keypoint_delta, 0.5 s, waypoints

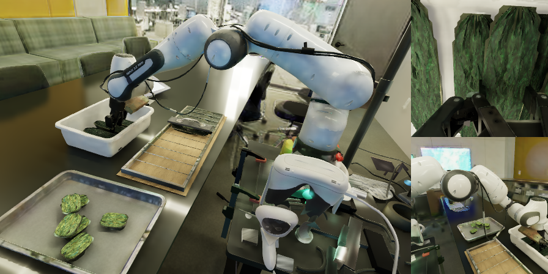R -349 544 929, -19 98 6, -28 0 -96, 45. Camera 586, 6 50 86, 99 -12 0

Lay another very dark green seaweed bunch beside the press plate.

R517383498489500459511500537
